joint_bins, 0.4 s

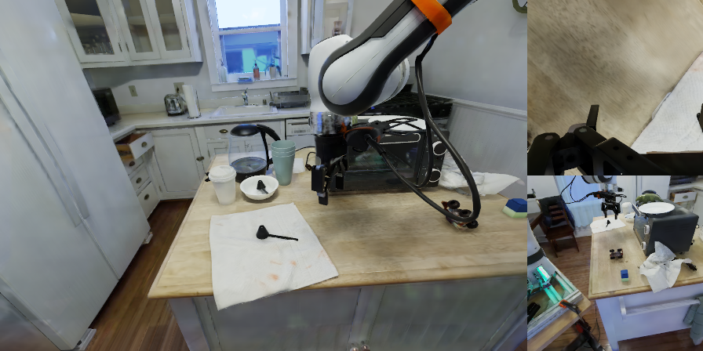R joints 7 22 -1 -114 1 129 -5, 571 66 107, -12 1 -99, -18 98 3, 88. Camera 316 473 417, 71 -53 -46, -63 -77 -7

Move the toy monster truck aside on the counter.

120 116 121 110 132 130 130 254
